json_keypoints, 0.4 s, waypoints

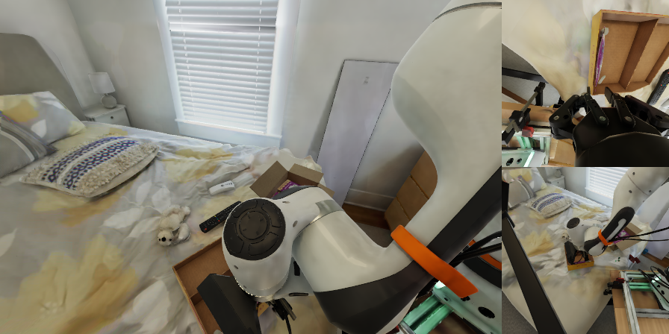R 184 488 124, 13 -19 -97, 96 27 8, 40. Camera 26 615 624, 74 -36 -56, -42 -91 4
{"arm": {"points": [168.7, 510.7, 240.6, 155.6, 479.6, 121.6, 213.1, 495.9, 126.1]}}

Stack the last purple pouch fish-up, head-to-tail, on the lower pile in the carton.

{"arm": {"points": [174.2, 511.2, 234.9, 160.0, 482.2, 115.5, 217.7, 498.2, 119.8]}}
